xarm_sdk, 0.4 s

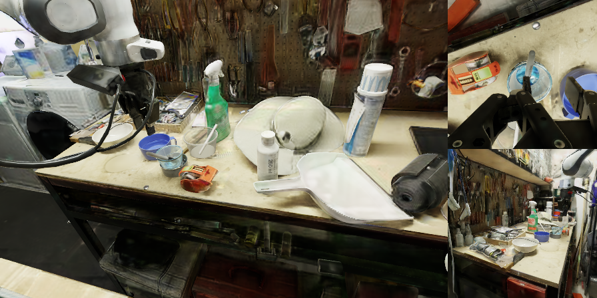R 416 -252 173, 3 2 -100, 35 94 3, 43. Camera -25 -613 447, 78 27 -56, 28 -96 -8
arm.set_servo_cartesian([416.3, -251.6, 172.8, 178.0, 1.2, 159.7])
arm.set_gripper_position(417)

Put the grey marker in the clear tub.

arm.set_servo_cartesian([408.5, -258.9, 174.9, 180.1, -0.5, 158.2])
arm.set_gripper_position(411)
